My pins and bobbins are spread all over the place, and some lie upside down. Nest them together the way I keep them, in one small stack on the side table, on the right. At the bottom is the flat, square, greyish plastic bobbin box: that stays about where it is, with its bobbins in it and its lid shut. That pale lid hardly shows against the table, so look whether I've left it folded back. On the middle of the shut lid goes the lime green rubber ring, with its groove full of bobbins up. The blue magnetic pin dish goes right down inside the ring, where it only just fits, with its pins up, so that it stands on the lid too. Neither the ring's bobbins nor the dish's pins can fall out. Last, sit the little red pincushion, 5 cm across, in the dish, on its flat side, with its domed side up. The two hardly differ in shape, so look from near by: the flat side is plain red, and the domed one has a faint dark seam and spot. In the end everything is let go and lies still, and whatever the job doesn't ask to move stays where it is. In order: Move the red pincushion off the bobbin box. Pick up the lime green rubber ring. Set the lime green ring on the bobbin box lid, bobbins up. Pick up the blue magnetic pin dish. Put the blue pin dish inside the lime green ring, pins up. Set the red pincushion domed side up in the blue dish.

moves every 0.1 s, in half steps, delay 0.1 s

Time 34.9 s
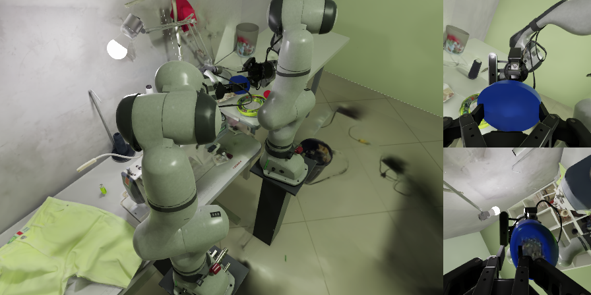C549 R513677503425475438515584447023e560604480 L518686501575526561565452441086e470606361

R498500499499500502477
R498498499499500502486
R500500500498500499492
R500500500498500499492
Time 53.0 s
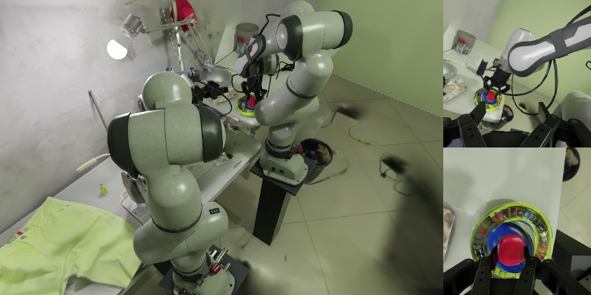C549 R535740536501600500581499442057e563601446 L497679484575526561565451441088e472601343

R500500500500500500506
hold
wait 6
R500480500
R500460500
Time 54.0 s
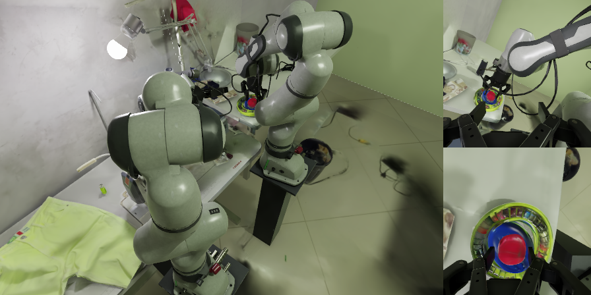C549 R535740536501600500581499442060e564602444 L497679484575526561565451441088e472601343

R499442497
R498442495
R493446495
R491446496
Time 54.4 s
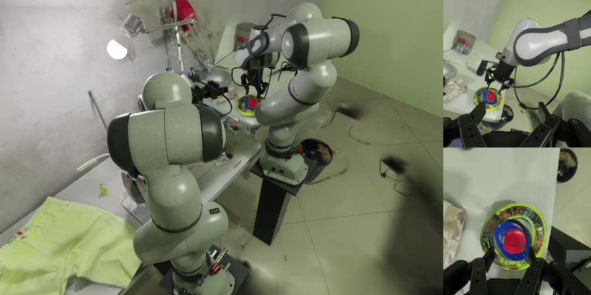C549 R534728536501600500582500442060e566604436 L497679484575526561565451441088e472601343

R489448495
R489450495
R493472495
R497490497
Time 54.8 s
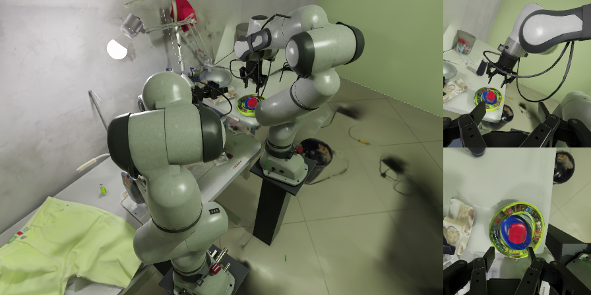C549 R532719535501600500582499442060e568605431 L497679484575526561565451441088e472601343

R501504498
hold
hold
hold
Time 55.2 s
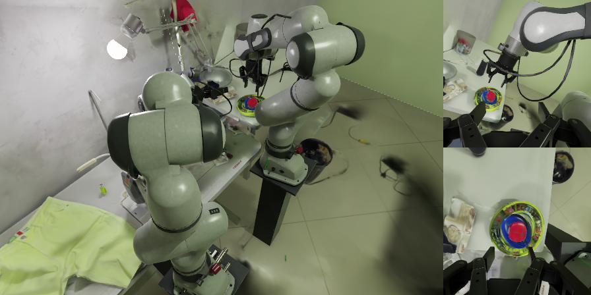C549 R532719535501600500582499442060e568606430 L497679484575526561565451441088e472601343

hold
hold
hold
hold
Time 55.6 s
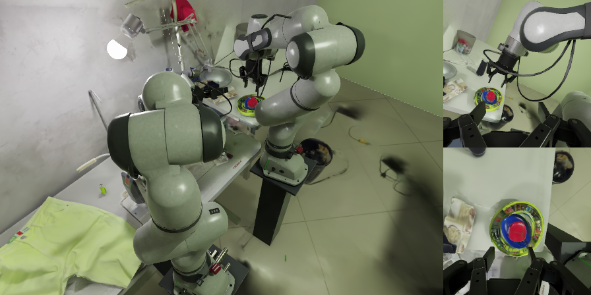C549 R532719535501600500581499442060e568606430 L497679484575526561565451441088e472601343

hold
hold
hold
hold
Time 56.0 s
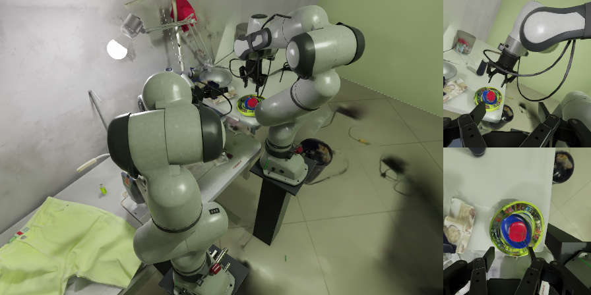C549 R532719535501600500581499442060e568606430 L497679484575526561565451441088e472601343

hold
hold
hold
hold
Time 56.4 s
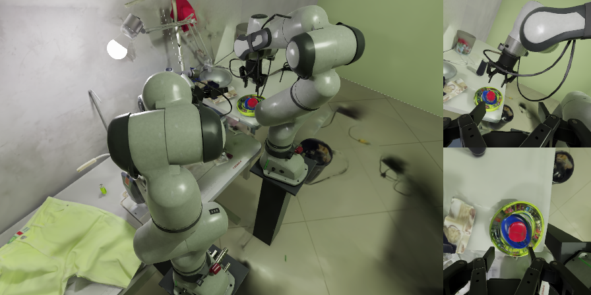C549 R532719535501600500581499442060e568606430 L497679484575526561565451441088e472601343

done
